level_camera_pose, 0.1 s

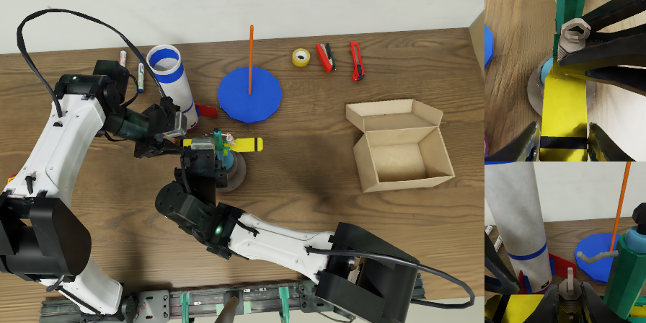R -86 630 267, -4 22 97, 100 2 4, 14. L -140 649 277, 70 71 -4, 0 -6 -100, 29. Camera 835, 0 94 34, 100 0 0
R479658317496522597600502504014 L465662319570571496500494400029

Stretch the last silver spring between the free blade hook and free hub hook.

R477654318497523597600506501000 L465662319571570497501494400019
